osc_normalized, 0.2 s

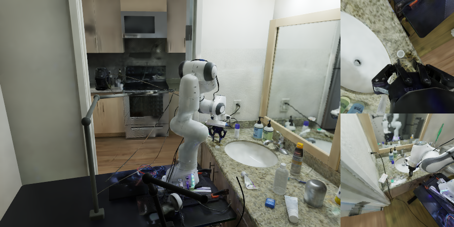R 331 285 46, -3 -2 -100, -73 69 1, 46. Camera -408 -1120 744, 25 92 -30, 97 -26 0

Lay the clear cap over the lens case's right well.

[-0.008, -0.042, -0.004, -0.002, -0.005, -0.006, -0.04]
